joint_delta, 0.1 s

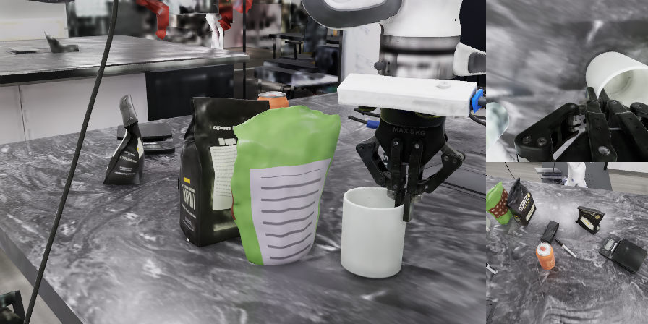R joints -28 29 -30 -84 15 108 -73, 424 -543 89, 0 0 -100, -21 98 0, 7. Camera -184 -829 354, 70 65 -30, 68 -73 0

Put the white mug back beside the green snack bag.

R500500500500499500500529
